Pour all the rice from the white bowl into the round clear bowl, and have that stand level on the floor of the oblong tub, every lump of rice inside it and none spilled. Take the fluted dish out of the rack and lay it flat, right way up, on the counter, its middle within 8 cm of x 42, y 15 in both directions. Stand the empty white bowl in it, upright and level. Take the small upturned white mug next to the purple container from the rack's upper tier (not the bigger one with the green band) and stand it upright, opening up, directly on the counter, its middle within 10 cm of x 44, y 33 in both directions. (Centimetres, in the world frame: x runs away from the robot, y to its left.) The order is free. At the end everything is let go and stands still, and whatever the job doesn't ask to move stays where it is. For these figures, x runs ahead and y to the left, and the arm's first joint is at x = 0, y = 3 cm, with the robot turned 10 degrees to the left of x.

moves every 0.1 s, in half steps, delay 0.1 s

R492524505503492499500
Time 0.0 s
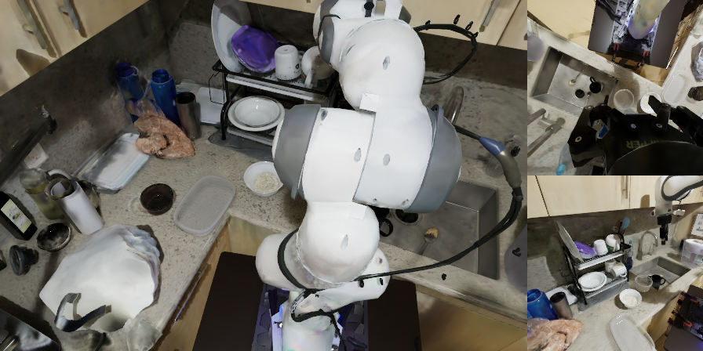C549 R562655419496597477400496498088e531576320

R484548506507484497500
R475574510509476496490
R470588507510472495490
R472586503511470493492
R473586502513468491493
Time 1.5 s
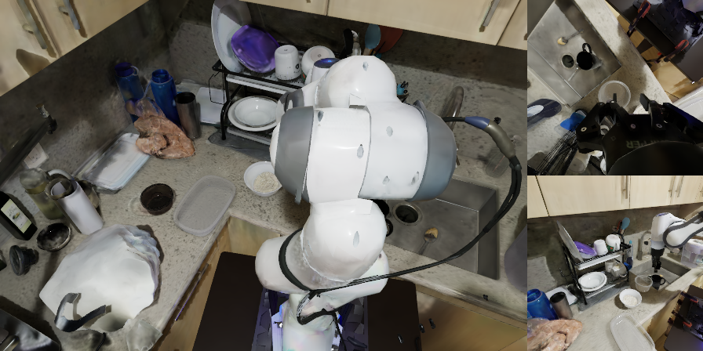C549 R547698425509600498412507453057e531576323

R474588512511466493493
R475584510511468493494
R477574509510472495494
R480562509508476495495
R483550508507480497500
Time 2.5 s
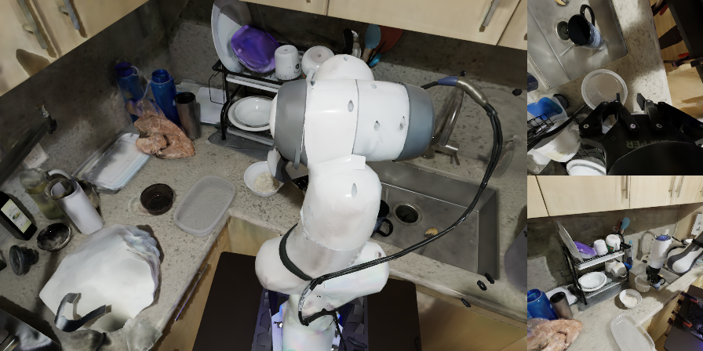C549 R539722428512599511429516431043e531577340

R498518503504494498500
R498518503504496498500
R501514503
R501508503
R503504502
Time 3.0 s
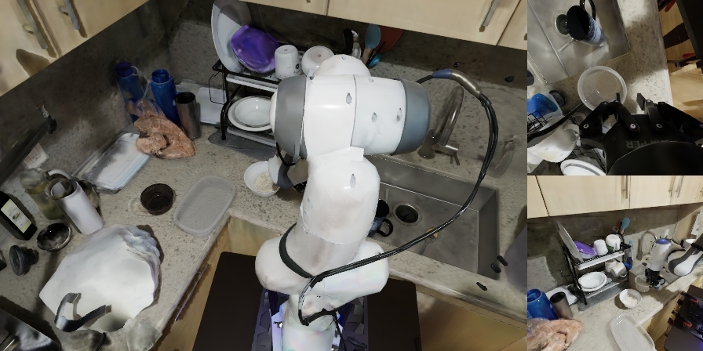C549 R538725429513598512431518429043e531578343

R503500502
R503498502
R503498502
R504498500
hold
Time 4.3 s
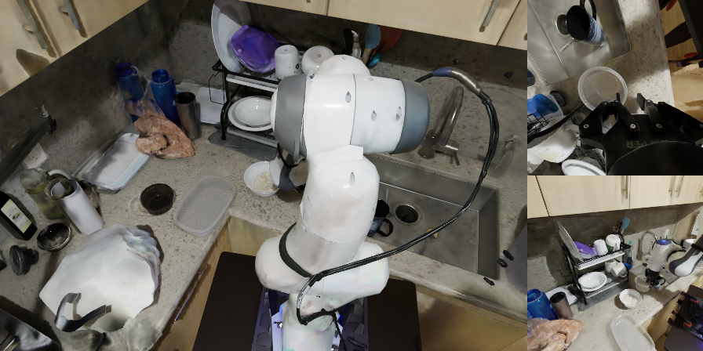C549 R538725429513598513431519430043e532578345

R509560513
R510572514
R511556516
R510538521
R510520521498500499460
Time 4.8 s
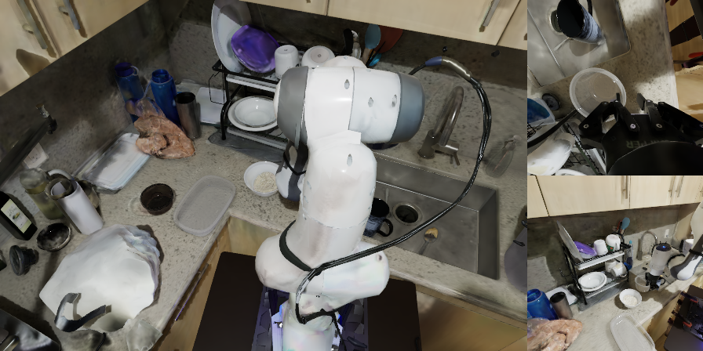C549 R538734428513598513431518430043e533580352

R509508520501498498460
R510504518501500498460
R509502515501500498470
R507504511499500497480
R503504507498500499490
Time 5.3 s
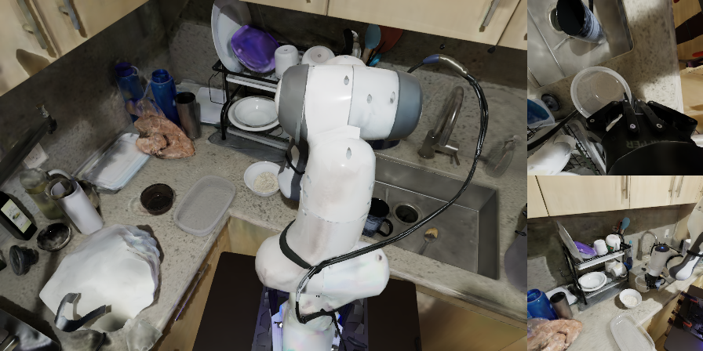C549 R540734430513598514432519430011e534581355

R500504504498500499490
R497504501498500499490
R497504498
R498504496
R499502494
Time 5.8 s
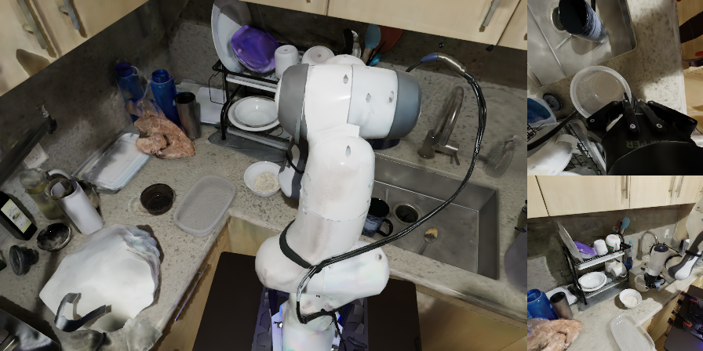C549 R540734432513598514432520430010e533582356

R499502494
R499474494
R499446494
R499400494
R500358496
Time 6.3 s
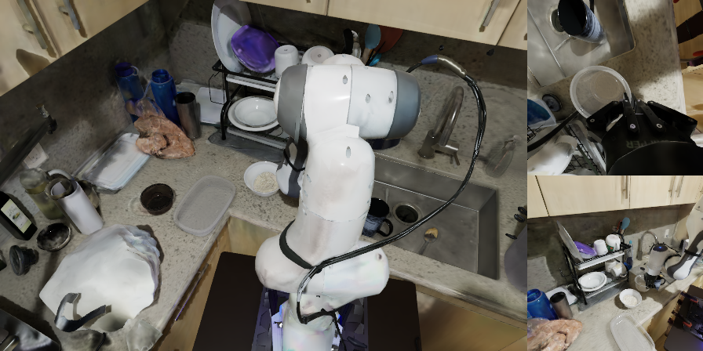C549 R540733432513598512431518430010e533581353

R491328492504496500490
R491360487504494500490
R481360481504494500490
R456400472503492502490
R432426466503492502490
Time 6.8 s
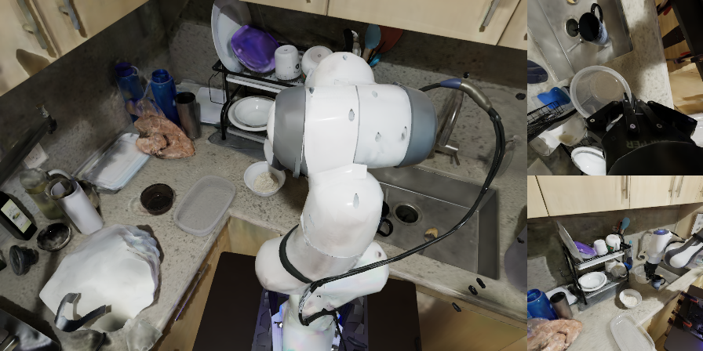C549 R537710433514598512431518430010e530576333

R412446463503490502490
R434466465502494501490
R434478465502496501490
R433484467
R420488466503496502490
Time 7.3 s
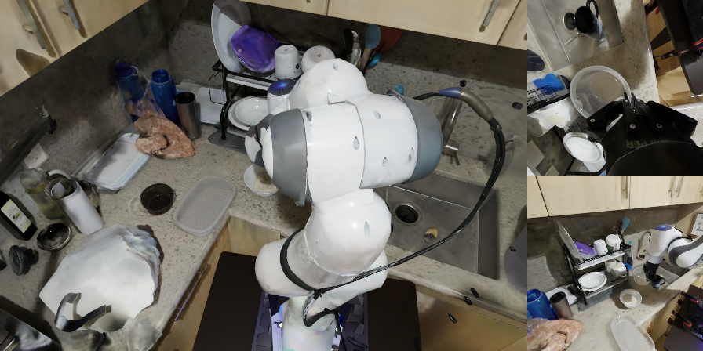C549 R523705429514598512435518427010e528576325

R437488469
R435486468
R433486467503498502490
R422486467
R440486471
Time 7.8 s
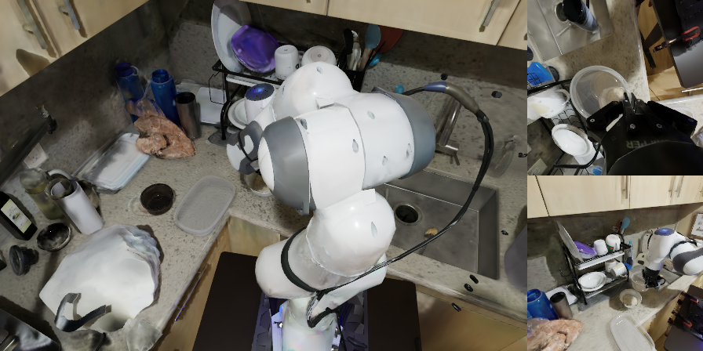C549 R508706426513598513437518425010e527576324

R437486472503498502490
R434488473501498503490
R421488471501496503490
R438488478
R434488482
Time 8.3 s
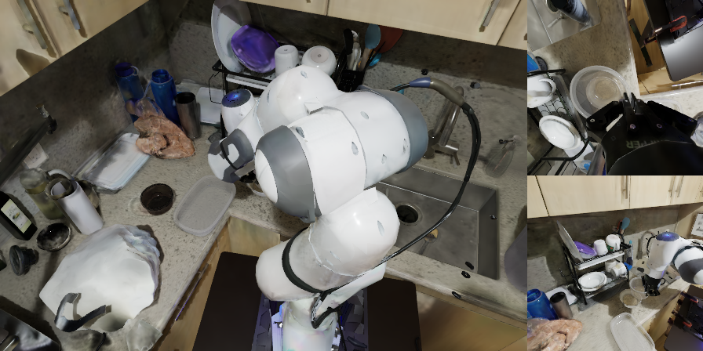C549 R494706421512598513439518423010e525576324

R430490484502498501490
R416492483
R432492488
R430494487499498502490
R425496488499496502490
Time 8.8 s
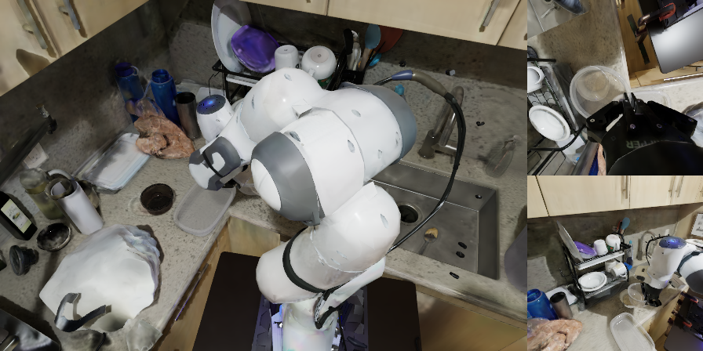C549 R481706417512598515441519422010e523576325

R414496486
R432496488
R431502489497498501490
R428508490
R418514488499496502490
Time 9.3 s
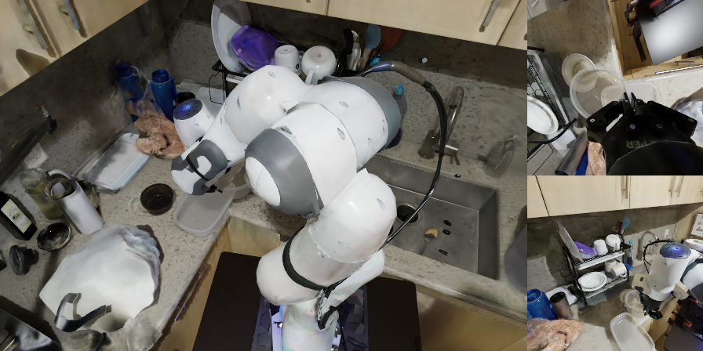C549 R467708414510599514442517420010e520576329

R436510493
R438516494
R443518500
R443520500
R445520501502498501490
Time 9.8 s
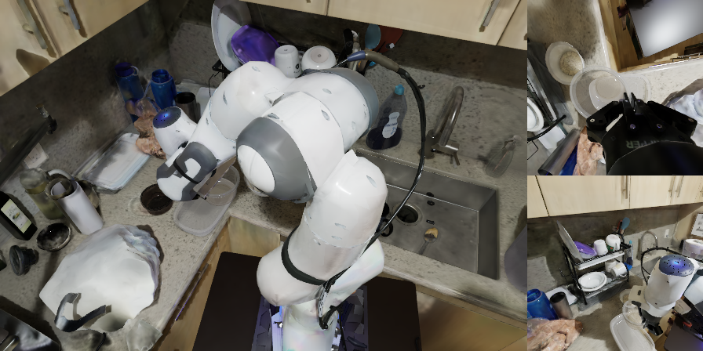C549 R456711411510599513443517419010e517577336

R453516503
R461512506
R468508506
R472504506
R475502506
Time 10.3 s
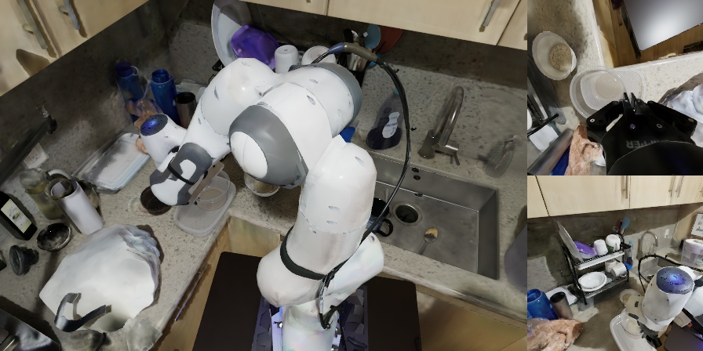C549 R449716409511599512444516419010e514579343

R475500506503496502490
R475500506
R477500507
R482496505
R489494507
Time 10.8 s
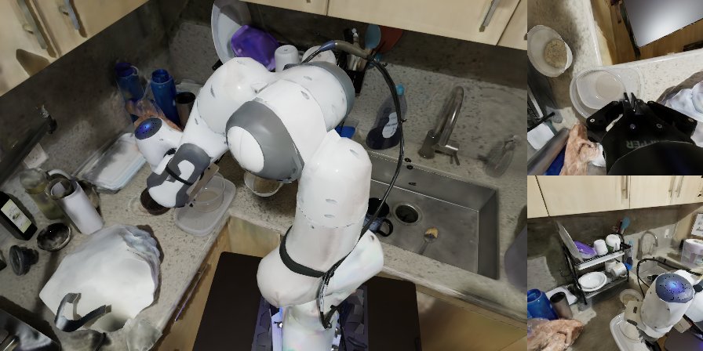C549 R446717409511599513445516418010e513580346

R492492509
R495490508
R495490508
R495488508
R496490507
R498492506
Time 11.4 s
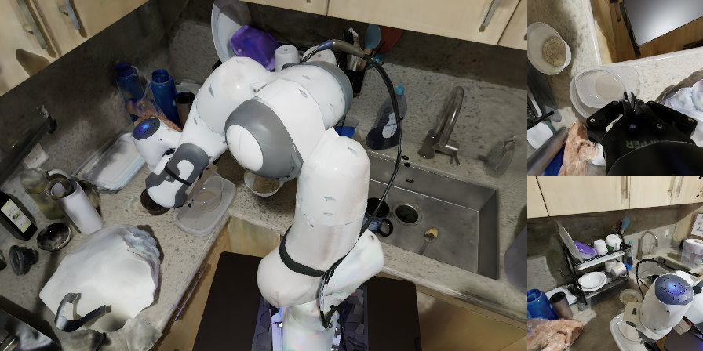C549 R444717409510599513445516418010e512580346

R502494504
R505496503
R506496502
R506496502
R506496499
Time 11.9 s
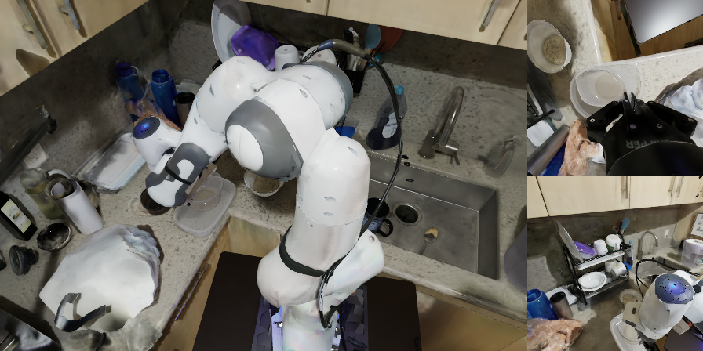C549 R444717410509599514445517418010e512580346

R504496498
R504498498
R505500496
R505502496
R505502496
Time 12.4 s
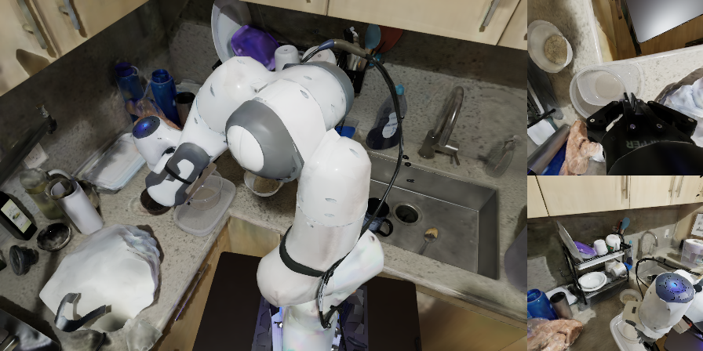C549 R444716410509599514445517418010e513580346

R504502498
hold
hold
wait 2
R496520507
R494540513
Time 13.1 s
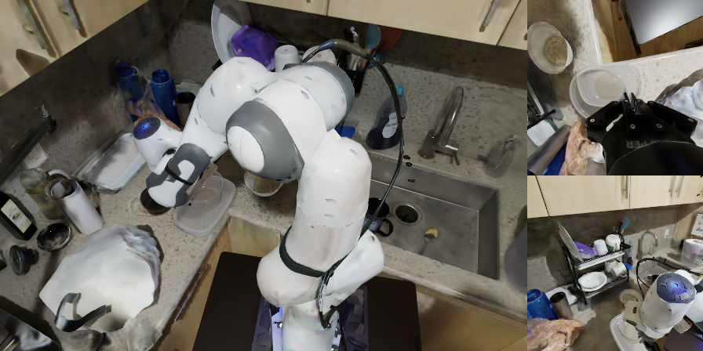C549 R444717410510598514445517418010e512580347

R494558513
R492570509
R491572506
R491564504
R488552504
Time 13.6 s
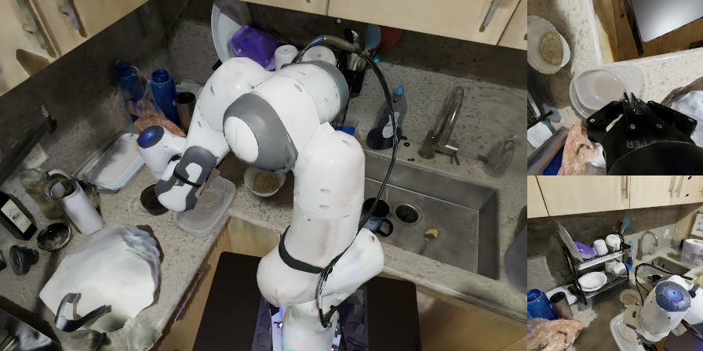C549 R445725411510598515446518418010e511582352

R485542505
R484536506
R484534506
R484534506
R484534506
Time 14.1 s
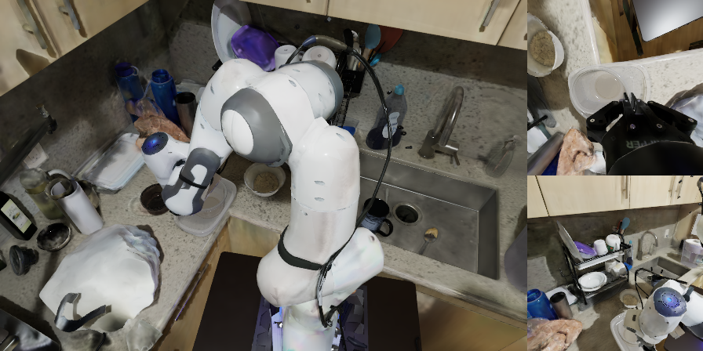C549 R446729411510598515446518418010e510584356

R481532507
R483528508
R483522508
R483518508
R483516508
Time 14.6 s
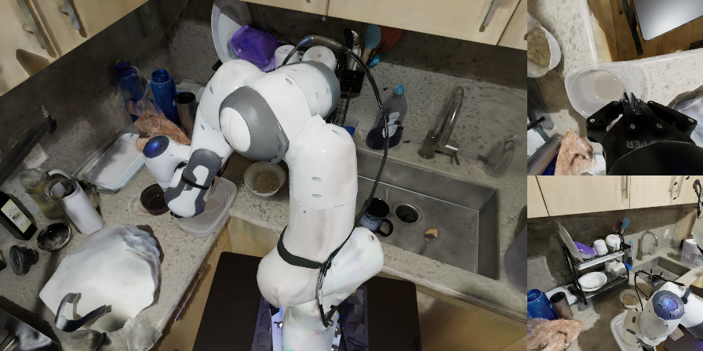C549 R446731410510598514446517418010e509585358

R484516506
R484516506
R487514506
R490512505
R495506504
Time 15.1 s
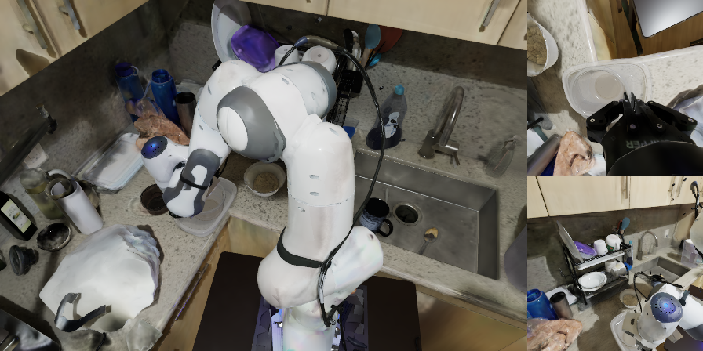C549 R444733411509599514445517418010e508586360

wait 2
R504496498
R504498498
R504498498
R504498498
R504498498
R506498499
R506498499
R506498499
R504498498
R504496498
R503496499
R503496499502500501516
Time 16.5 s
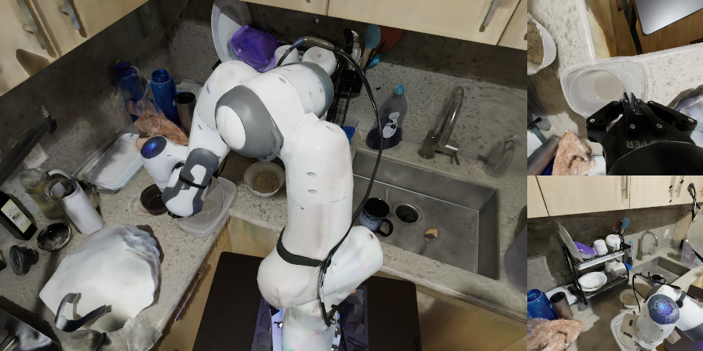C549 R443734412510599514445517418010e507587361

R503496499502500501516
R503496499502500501516
R504498498502500501507
hold
hold
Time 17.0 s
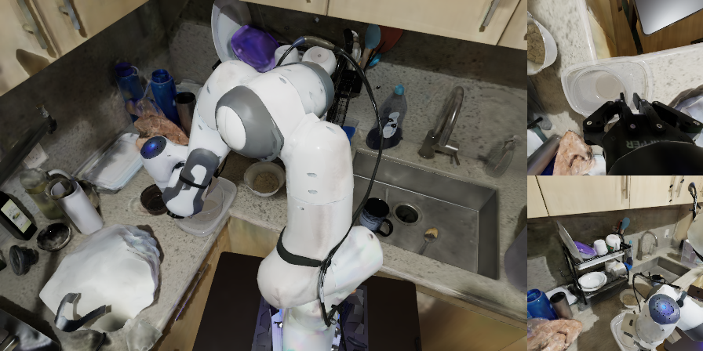C549 R444733412510598515445518418026e508587361

hold
hold
R496500500
R496502500
hold
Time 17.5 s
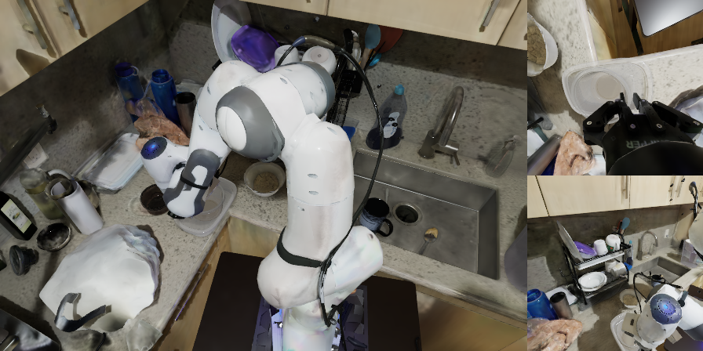C549 R444733411509598515445518418026e508586359

R495474497
R493448493
R501418513502500497500
R514396530505500492500
R531412555510498488500
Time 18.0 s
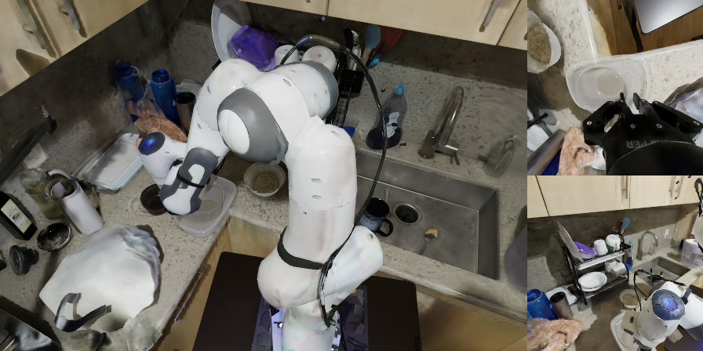C549 R443727413509598517444519419026e509585356

R538436574511498486500
R542462583510498485500
R529484566505498489500
R528490572505498489500
R526492578506498487500
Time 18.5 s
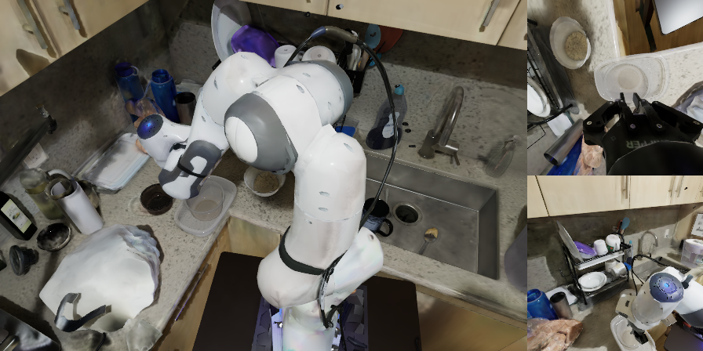C549 R449716425514595526445530422026e512582351

R530490590509498486500
R521498572505500489500
R521500575505500489500
R521502582507502488500
R526498594510502488500
